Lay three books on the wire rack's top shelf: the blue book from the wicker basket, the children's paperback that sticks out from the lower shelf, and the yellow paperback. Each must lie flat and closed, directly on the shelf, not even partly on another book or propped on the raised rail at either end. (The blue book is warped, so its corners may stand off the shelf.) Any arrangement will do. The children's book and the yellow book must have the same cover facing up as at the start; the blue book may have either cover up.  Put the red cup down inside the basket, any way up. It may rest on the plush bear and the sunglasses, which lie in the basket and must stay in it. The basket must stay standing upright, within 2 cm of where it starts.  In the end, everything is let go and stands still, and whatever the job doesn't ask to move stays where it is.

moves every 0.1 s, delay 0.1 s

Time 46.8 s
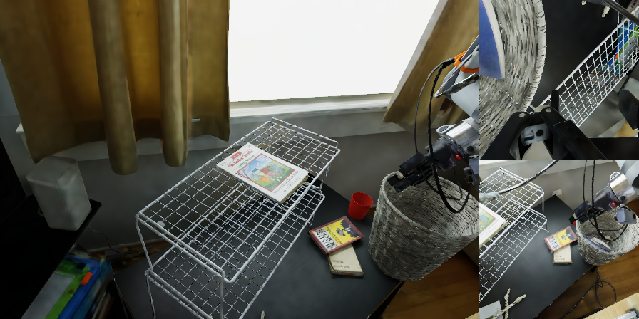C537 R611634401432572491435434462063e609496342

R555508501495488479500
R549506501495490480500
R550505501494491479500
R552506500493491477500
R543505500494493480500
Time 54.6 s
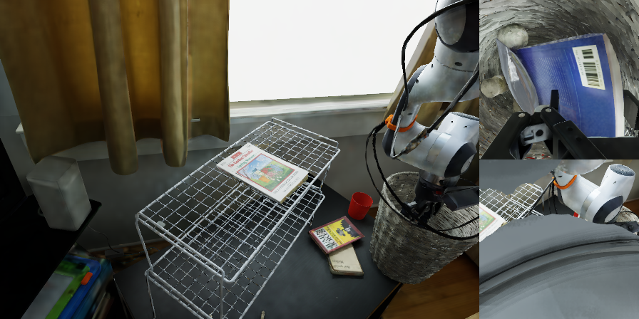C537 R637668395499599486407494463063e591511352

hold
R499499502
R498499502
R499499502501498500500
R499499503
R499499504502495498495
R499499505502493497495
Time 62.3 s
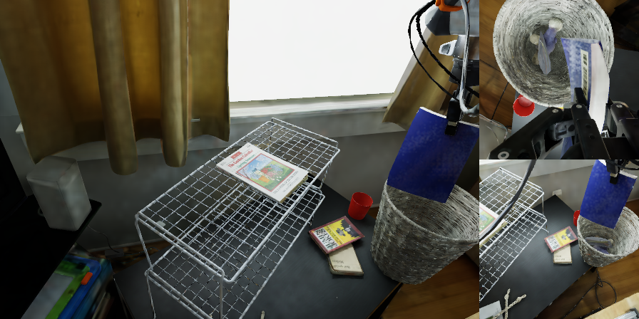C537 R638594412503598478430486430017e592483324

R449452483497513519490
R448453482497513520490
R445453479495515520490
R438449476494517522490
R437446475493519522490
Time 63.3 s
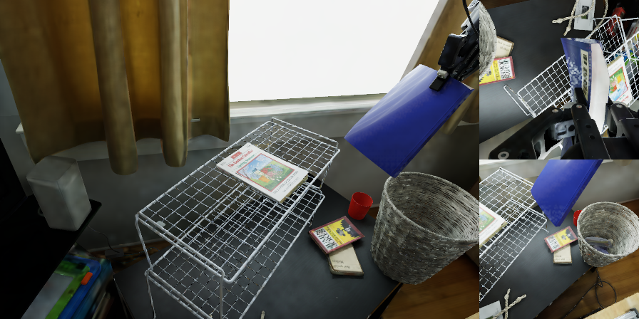C537 R608563399457587476420451465017e612474303

R459456465489522520490
R463457464489522519490
R466458464488523518490
R468460465488523517490
R470462467488523515490
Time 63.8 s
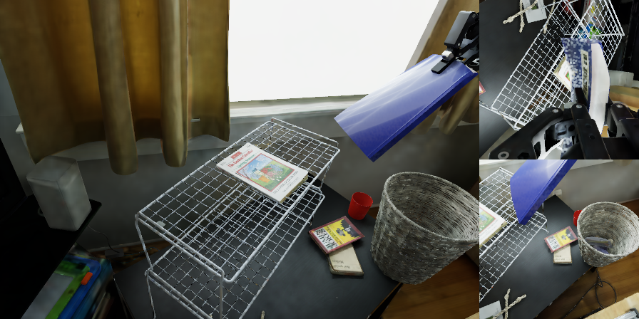C537 R598550389435574481425434498017e626475286

R471464469488524514490
R473467472488524513490
R474470474488525513490
R476472475487525512490
R477474476487525511490
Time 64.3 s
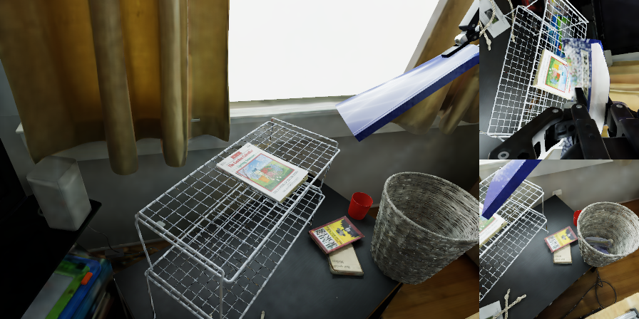C537 R593541380424564491437428529017e632478268

R477475478487524510490
R477477479487524510490
R478479481486525510490
R479481483486525509490
R480483485485525509490
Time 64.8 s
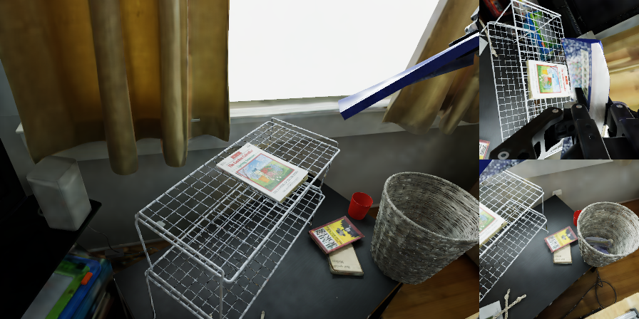C537 R589535373418558504454432557017e631483252

R480484486485525509490
R481485488485525509490
R481487490485524508490
R482489492485524508490
R482490494485524508490
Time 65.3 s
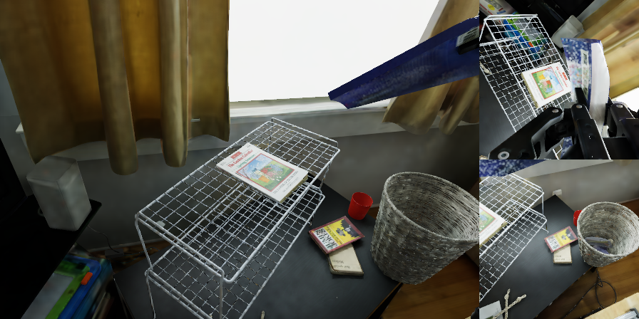C537 R586532370418555516476442578017e626488240

R483492496484524508490
R483494497484524508490
R484496500484524509490
R484497501484524509490
R485499503484524509490
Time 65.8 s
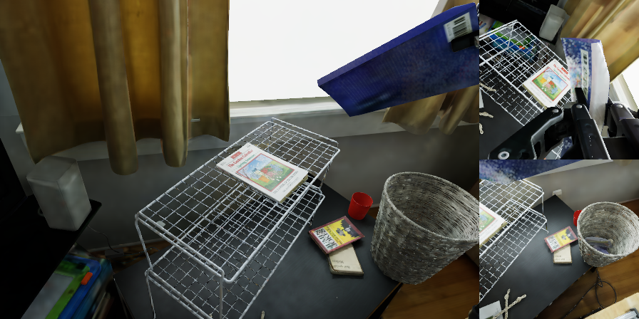C537 R582531369422556528505460592017e617493231

R485500505483524509490
R486501507484523509490
R487501507485521509490
R488501507488518508490
R489500507489516508490
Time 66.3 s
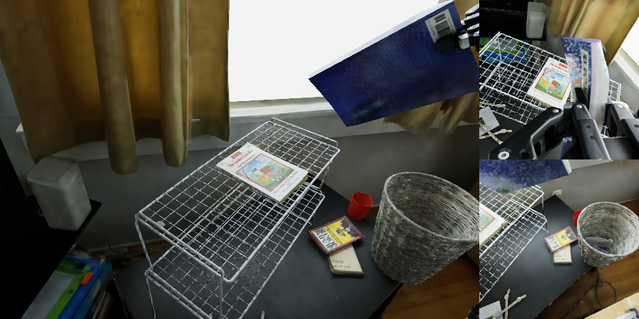C537 R578532371427558537531479593017e609495227

R490500507490515508490
R491499507492513507490
R492499506493511506490e482502498
R493498505495510506490e483502498
R494497504496508505490
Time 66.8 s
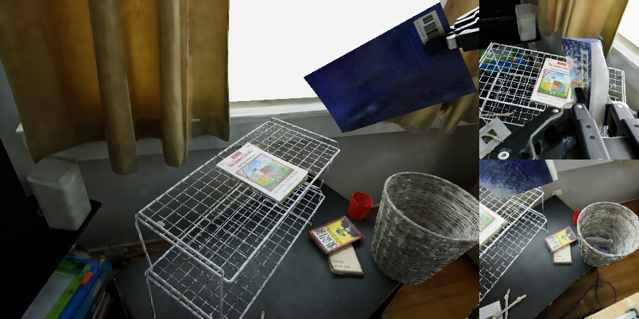C537 R577534372430559540543490590017e605496227

R495496503498506505490
R495495502499504505490
R495495502500503505490
R494495502500503504490
R496496501500503503490
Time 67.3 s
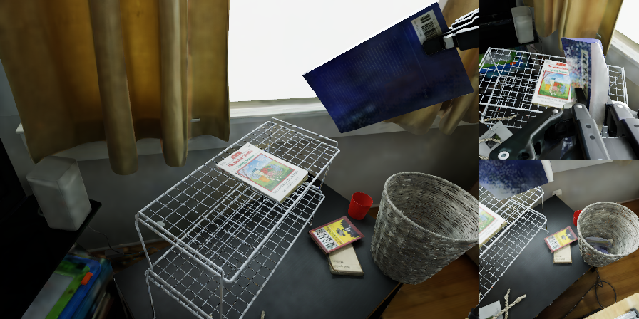C537 R576534373431559541547494588017e603496227

R497497500
hold
hold
hold
hold
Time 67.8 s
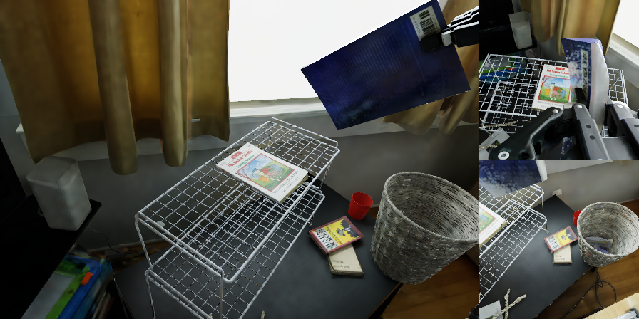C537 R575533373430557543550495587017e601497226

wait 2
R500502502499501500490
R499503503497502501490
R498506506494506503490
R497508509491509504490
R496512513488513505490
R496515516485516506490
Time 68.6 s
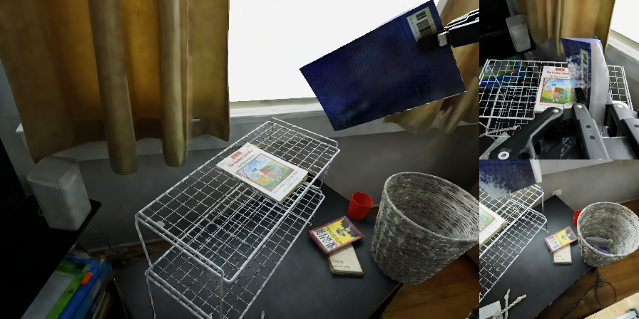C537 R574534374431557545556502583017e600496227

R495517518483518507490
R495518519482518508490
R495518520482518509490
R496519521482518510490
R496520523483517510490e487480527
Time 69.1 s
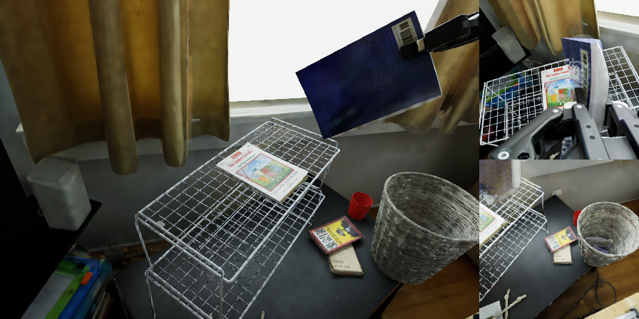C537 R572539379436560548570521568017e596494230

R495520524483517511490e488479529
R495521525483517511490
R495521526483517512490
R495521527483516513490
R494521529484515513490
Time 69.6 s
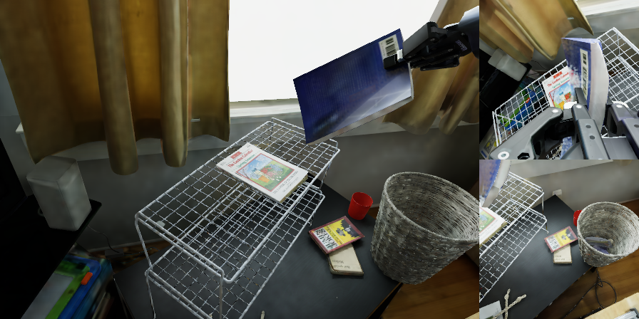C537 R571548387439561550579546540017e593488238

R494522532484515514490
R493523534484515515490
R493525536484514516490
R492527537485514517490
R492529539486514518490
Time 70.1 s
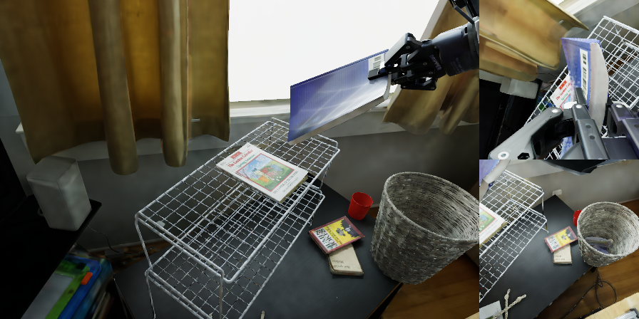C537 R569558395438559552574566513017e594480251

R492531541486514518490
R491534541487513518490
R490536542488512518490
R490528535491508513490
R490530535493506512490
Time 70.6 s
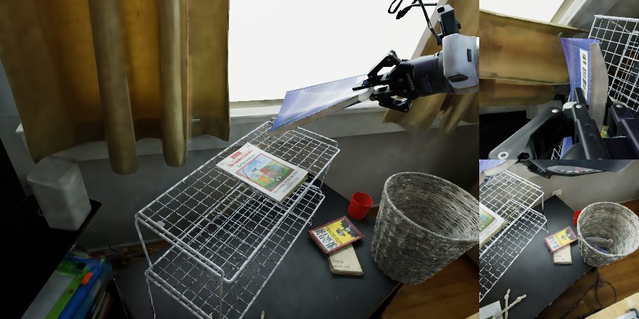C537 R568570406435553555556582487017e597474271

R489531536495506512490
R489530534497506511490
R488535533497505510490
R486538533497505509490
R486533529498503507490
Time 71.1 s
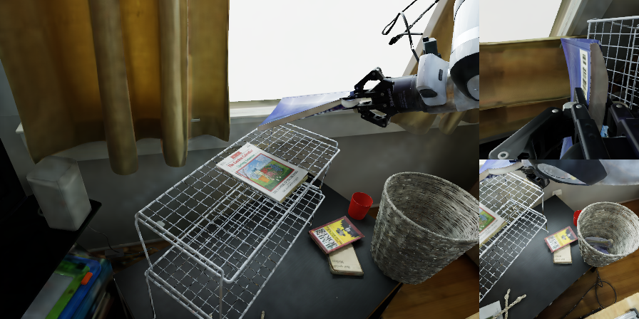C537 R566580414434548559540588474017e600472288

R487533526500501505490
R487532523501500503490
R488529518502499502490
R489525514503497501490
R491522509503496500490
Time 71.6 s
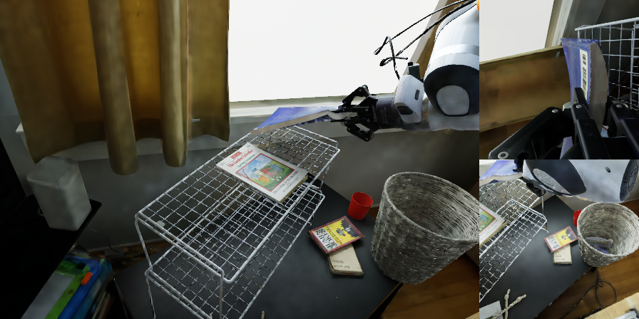C537 R565593421435546561531589467017e603475305

R492519507504496500490
R495519504504496500490
R497520502505496500490
R499522501505496500490
R502525500505496500490
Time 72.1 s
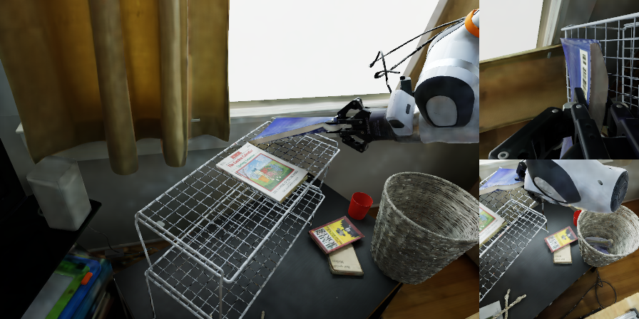C537 R564601421436546561531589466017e604477312

R504530499504496499490
R504533497503496498490
R503531496502496497490
R501532495502496496490
R501534495502496495490
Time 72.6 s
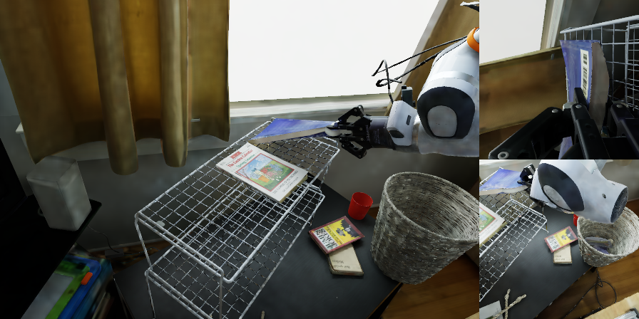C537 R565605421434541563527591468018e606479317

R501534495501496494490
R500536494501495494514
R500537495500495494505
R500536494500495493505
R498530497500495495509
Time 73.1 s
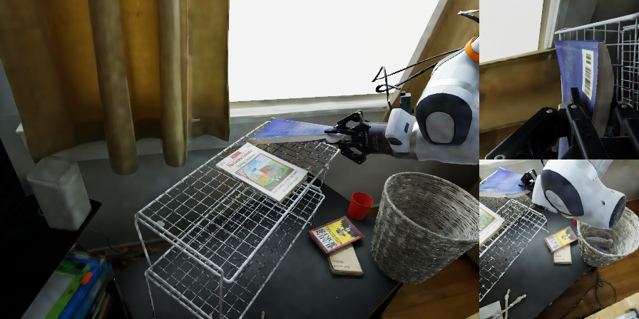C537 R566609420434542563527591468024e607481321

R498521502502496496511
R497516502502496496512
R498513502502496496500
R498511502502497496500
R498509501502497496500
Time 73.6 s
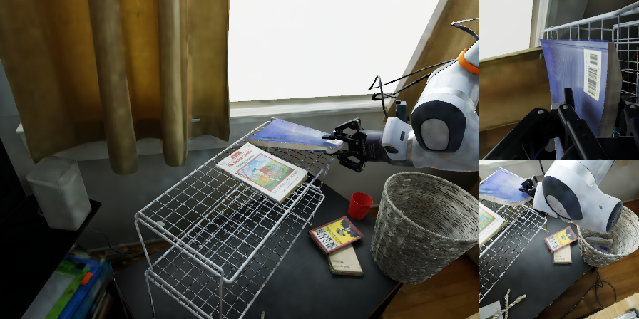C537 R565614420434543562528590468038e608483325

R498509500502497496500
R498509500502496496500
R498509500502496496500
R497508500502497497500
R497506500501497498500
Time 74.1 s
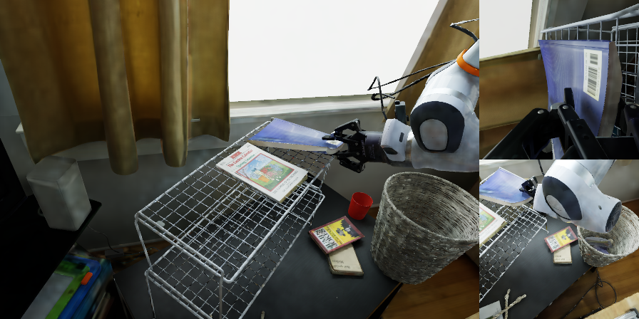C537 R566615421434543562530590469038e608483326

R498504499
R499501500
hold
R500498499
R500498498
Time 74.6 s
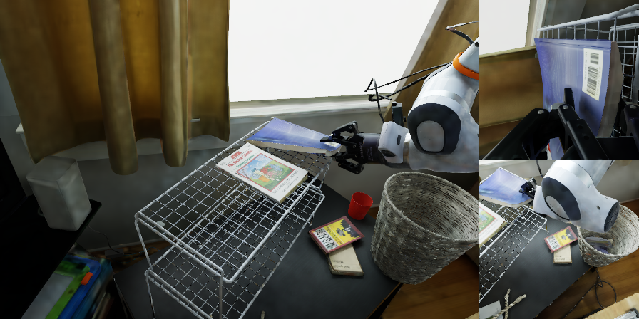C537 R565617421434544561532590470038e608484327

R500498498
R500498498
R500498499
R500498499
R500498499
R500498499
R500498499
R500498499
R500498499
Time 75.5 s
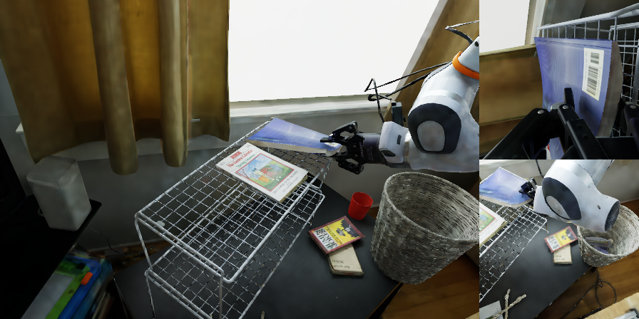C537 R565617421433544560533590471038e608484327

R500498499
R500498499
hold
hold
hold
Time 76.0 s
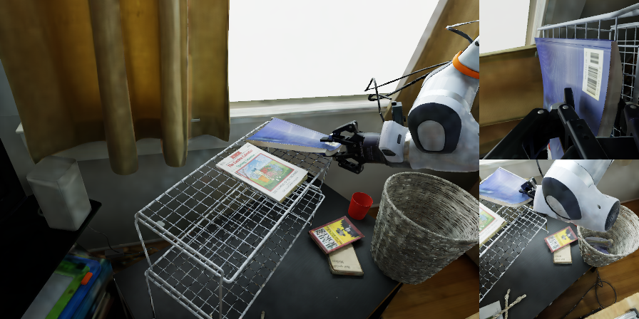C537 R565617421433544560532590470038e608484327

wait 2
R500500498
R502500497
R503500496
R508500493
R512500490
R517497487
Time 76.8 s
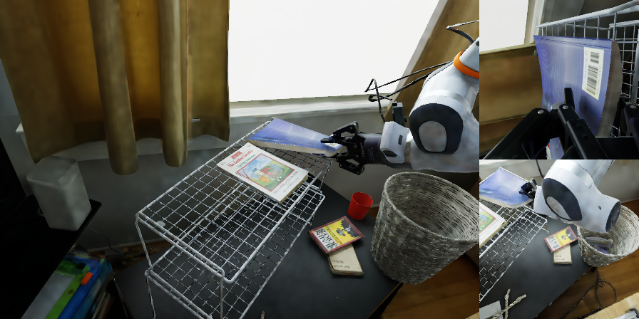C537 R565617419433545560533590470038e608484326

R520495485
R522486484
R522478484
R522472487501497499500
R522468490500493497500
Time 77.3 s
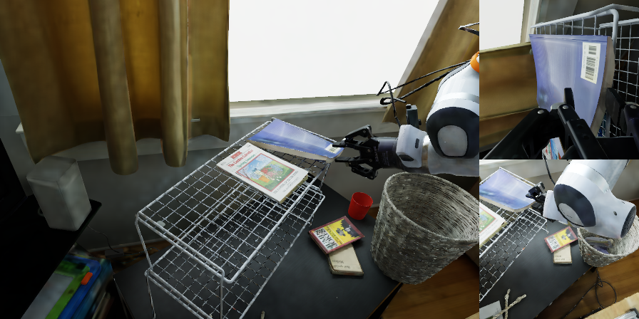C537 R572615414434546559534589469038e609481321

R523476495499488493508
R525486500498485489508
R526498506497483486511
R526507513496482484505
R526514518496481484508
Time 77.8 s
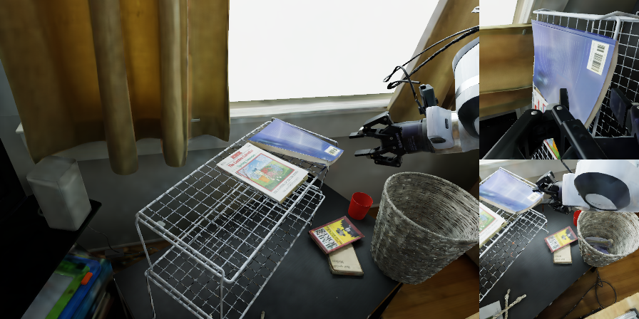C537 R580607411430555545549583475049e609477313

R525519521496481484500
R525525524496481484508
R525530526496480484500
R525534528496480484508
R524536529496480485500
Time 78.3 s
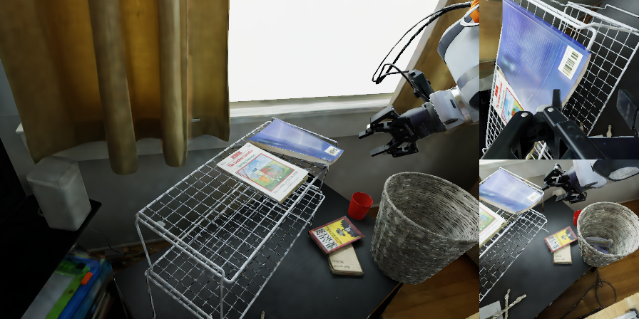C537 R590610414435572524572569488061e611479317

R523538530497479485507
R522540531497479485500
R521542532498478486508
R521544532498478486505
R521547532498477487508
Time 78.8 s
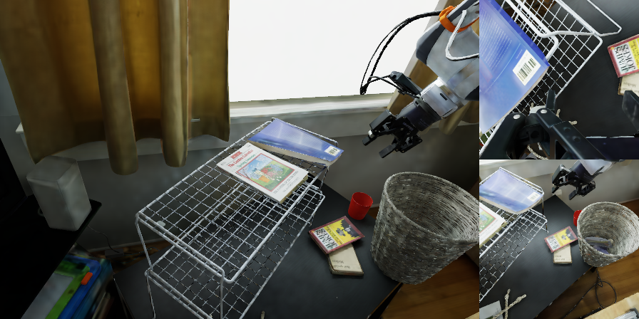C537 R599619421448585506586551507072e613486329

R522549532497477487500
R521551533497476487508
R521553532497476488505
R513543524497482493500
R514544523497482494500
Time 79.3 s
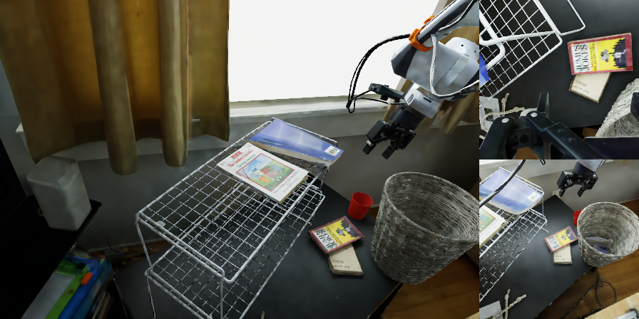C537 R608631430467594494589533531083e613496341

R516545523497480493500
R514539519498482495500
R514543521498480494505
R515547521498478494505
R513544519498480495500
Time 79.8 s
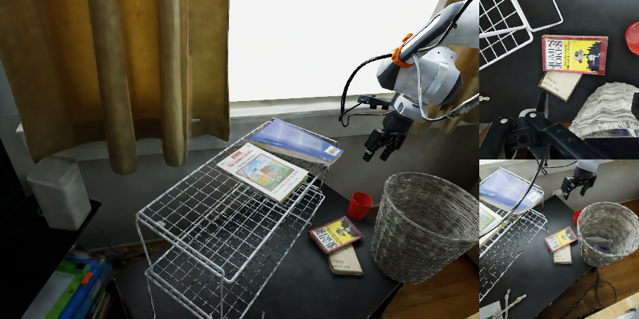C537 R614641437480597489585523547086e612506350

R514548520498480495500
R515551521498478494500
R514548519498480495500
R514551520498479495500
R515554521498478494500
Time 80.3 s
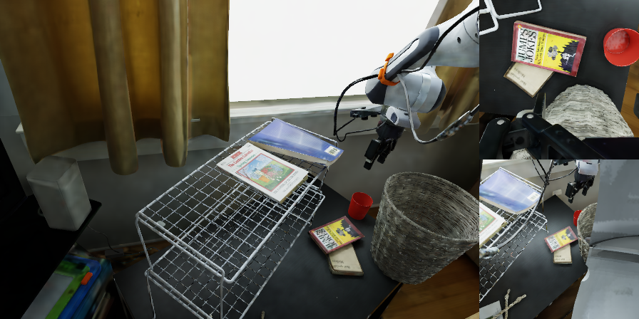C537 R620652444492599487575515564088e610517357

R515552520499480495500
R515556521499479495500
R515559522500479495500e493564519
R515559522500479495500
R514563520500480495500
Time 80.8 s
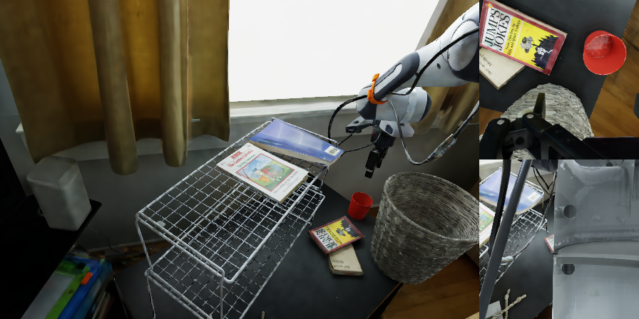C537 R626664450503599487562509578088e609530362

R511563518500482496500
R509560515500484496500
R507551512500487498500
R505545508500489499500
R503541506500491500500
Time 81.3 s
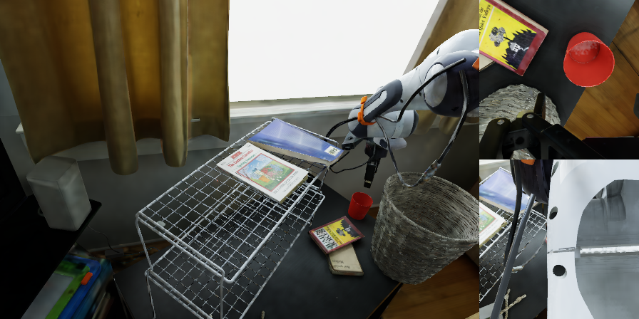C537 R629678456510599489550505586088e608545365

R502538503499492500500
R502536501499493500500
R501534500499494500500
R501533499499494500500
R501532498499494501500
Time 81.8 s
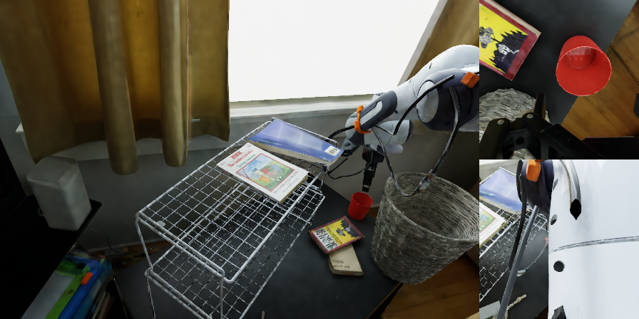C537 R630683457512599490547503588088e608552366

R500532498499495501500
R500531497499495501500
R500528497498495501500
R500525496498495501500
R500523496498495501500
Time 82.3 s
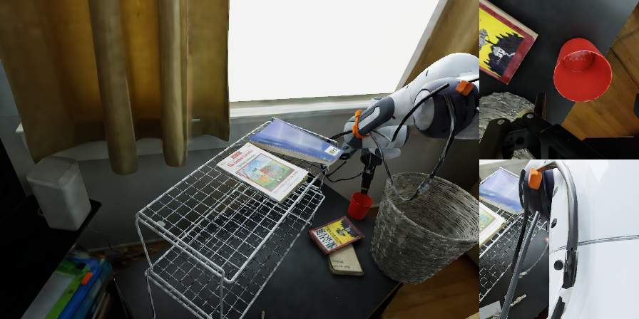C537 R630687458512599491547503588088e608555366

R500522495498495501500
R500521494498496501500
R500520494498496501500
R500515495498498501500
R500508498
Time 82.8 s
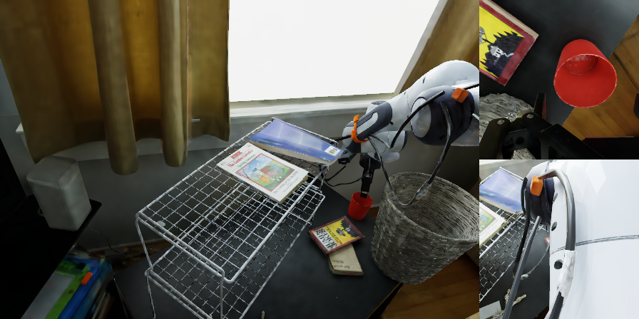C537 R630690458513599490544503590088e609559366

hold
R499498500
R499496499
R498497498
R498499497
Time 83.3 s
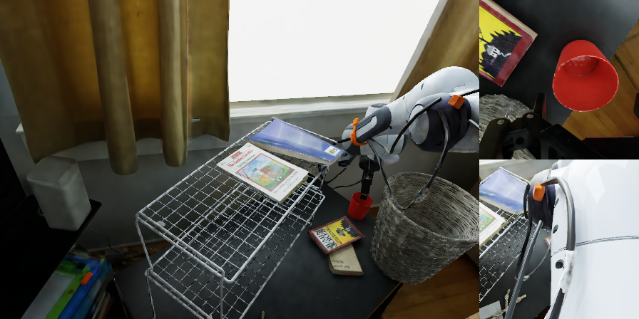C537 R631693458513599490543504590088e609562366

R498499497
R498499498
R499499498
R499499498
R499499498
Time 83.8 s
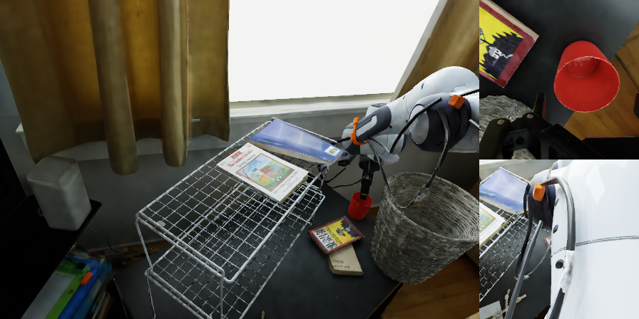C537 R630693457512599489543504590088e609562366

R499499498
R499499498
R499499498
R499499498
R499499498
R499498499
R499498500
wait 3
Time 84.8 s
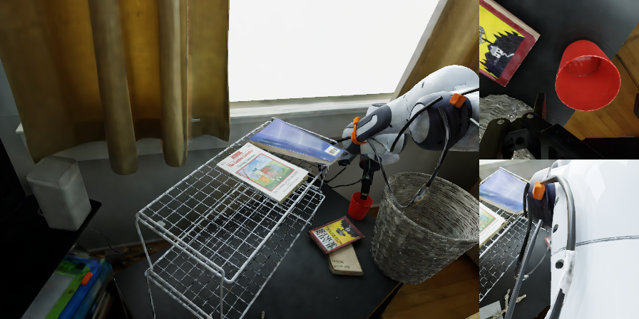C537 R630692457512599489544505590088e609561366

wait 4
R501503500
R501506500
R502512500
R502518501
R502524502
R503528504
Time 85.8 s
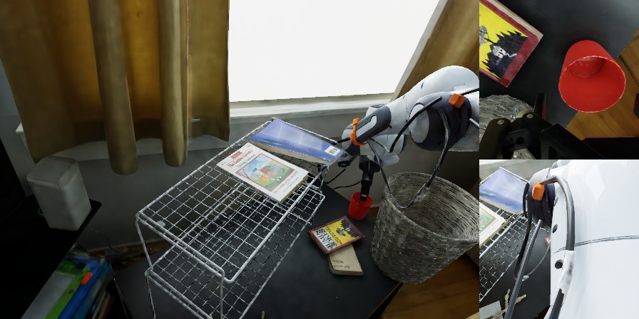C537 R630693456512599488543505590088e609561366

R503528507
R503526508
R503522508
R503519508
R503515508
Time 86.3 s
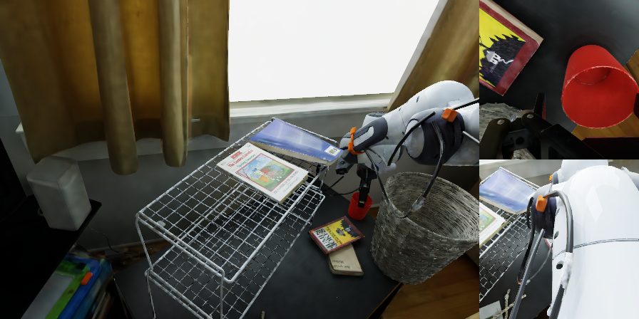C537 R630700455512599488543505590088e609569365

R502515505
R502515503501501500479
R502515501501501500479
R501516499500501500460
R501519494499501501460
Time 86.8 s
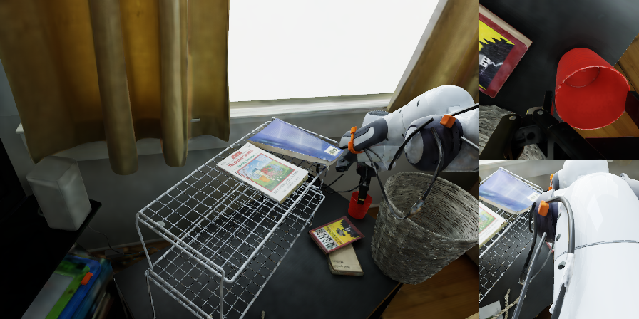C537 R631700458512599490543504590075e610571364

R501521493499501500460
R501515498501500500460
R501505504502500500460
R501497508502500500464e504501500
R501484512503500500474
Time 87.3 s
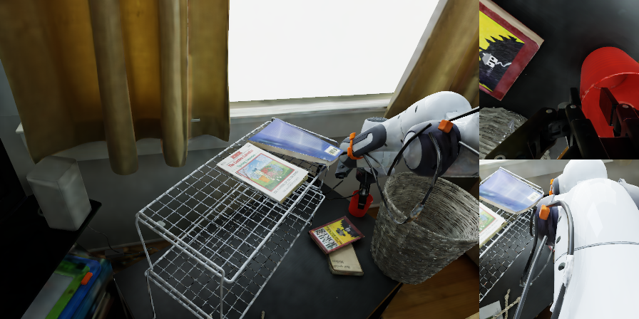C537 R631705454512598487543507590021e610573364

R502474512503500500483
R503458511503500499493
R502448505501500499495
R501432502
R500420500
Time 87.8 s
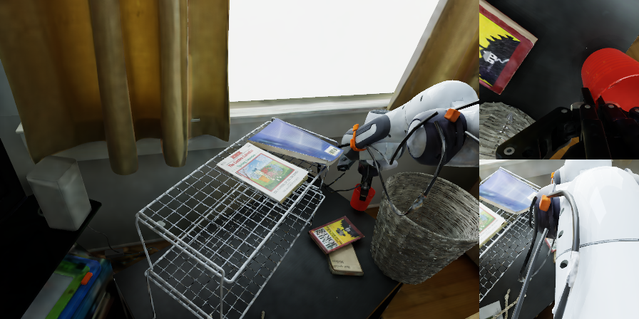C537 R631697457511599489544506590004e610567365

R499418497
R498420493
R497436490
R498452488
R499469487499498498496
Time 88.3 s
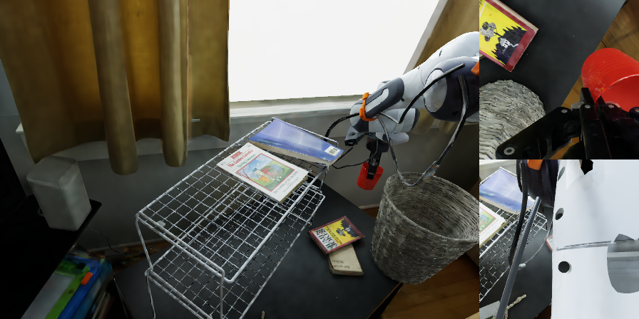C537 R631673460510599490545504589004e609546366

R500481489499498498496
R501487492499498498496
R501489495500498498496
R501489498500497498496
R501488499501497498496
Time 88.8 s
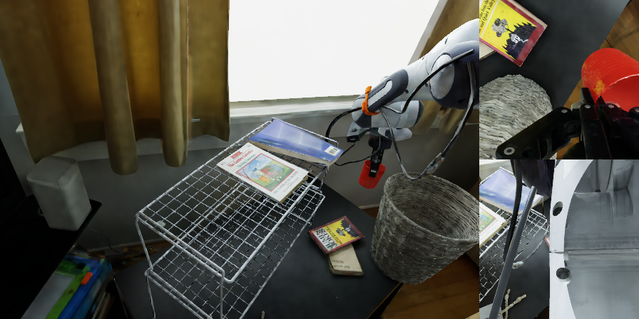C537 R631669457510599489545506589004e609540365

R500489500
R500492500
R500496501
hold
R501503501
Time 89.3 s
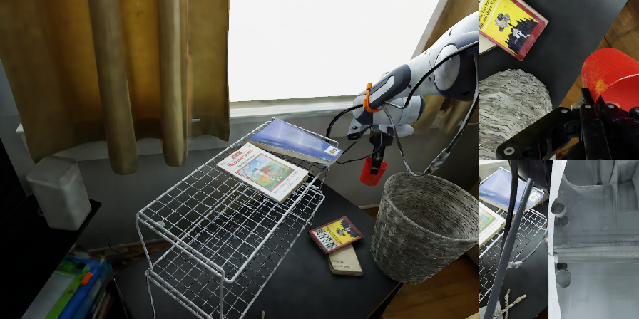C537 R631666457512599489543505590004e609536364

R501503501
R501502502
R501501502
R501501502
R501501502
R501501502
R501501502
R501501502
R501501502
R501501502
R501501502
R501501502
R501501502
R501501502
R501502501
R500502501
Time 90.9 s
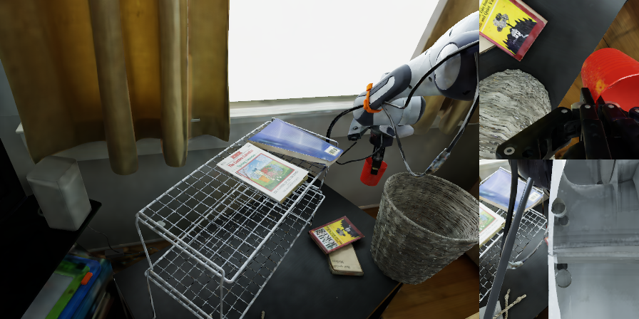C537 R631666457512599490543504590004e609536364

hold
hold
hold
hold
hold
